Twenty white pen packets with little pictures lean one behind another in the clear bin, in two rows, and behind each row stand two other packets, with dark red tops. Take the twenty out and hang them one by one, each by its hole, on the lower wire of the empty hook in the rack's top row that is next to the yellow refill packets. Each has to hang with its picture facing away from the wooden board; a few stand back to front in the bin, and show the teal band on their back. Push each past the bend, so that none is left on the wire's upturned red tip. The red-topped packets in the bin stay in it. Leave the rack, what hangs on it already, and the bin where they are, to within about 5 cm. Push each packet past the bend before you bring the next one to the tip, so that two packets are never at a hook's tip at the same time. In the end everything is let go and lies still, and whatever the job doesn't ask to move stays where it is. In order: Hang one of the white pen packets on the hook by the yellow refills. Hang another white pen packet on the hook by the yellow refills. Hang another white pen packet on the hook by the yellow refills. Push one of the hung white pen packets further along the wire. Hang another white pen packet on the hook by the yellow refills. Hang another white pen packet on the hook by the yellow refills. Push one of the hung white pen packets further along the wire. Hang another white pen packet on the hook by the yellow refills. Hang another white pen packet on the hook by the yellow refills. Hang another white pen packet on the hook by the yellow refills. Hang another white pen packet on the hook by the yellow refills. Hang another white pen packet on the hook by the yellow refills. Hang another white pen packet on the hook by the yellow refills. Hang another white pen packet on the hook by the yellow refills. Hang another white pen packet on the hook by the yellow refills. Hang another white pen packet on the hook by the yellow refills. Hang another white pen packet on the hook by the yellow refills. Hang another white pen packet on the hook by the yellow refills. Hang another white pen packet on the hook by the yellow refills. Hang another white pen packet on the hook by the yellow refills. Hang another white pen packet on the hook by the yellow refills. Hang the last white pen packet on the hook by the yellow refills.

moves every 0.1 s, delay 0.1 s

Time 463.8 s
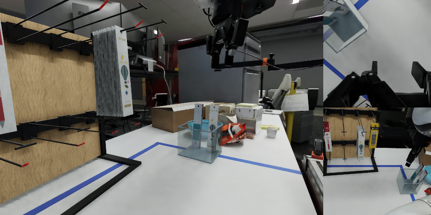C508 R541491369491599496533499406053e645410305

R487512549500484502500
R485512549500484502500
R484512550500483502500
R484512550500483502500
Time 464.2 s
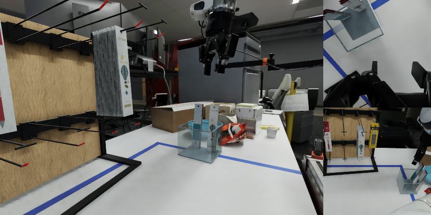C508 R539495383489599493548499412053e638405314

R484513551501484502500
R484514551501484502500
R484514549500484502500
R485519545499484502500
